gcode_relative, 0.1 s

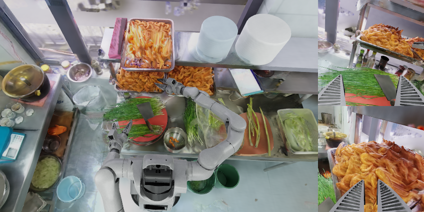R 681 22 412, 54 73 -42, 84 -51 19, 27. L 355 251 371, 93 -3 -38, 9 -95 30, 119. Camera -145 6 1602, 46 0 -89, 4 -100 2

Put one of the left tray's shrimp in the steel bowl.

T1 G91 G1 X1.1 Y0.7 Z-0.7 A0.2 B-0.1 C0.0 S29.1
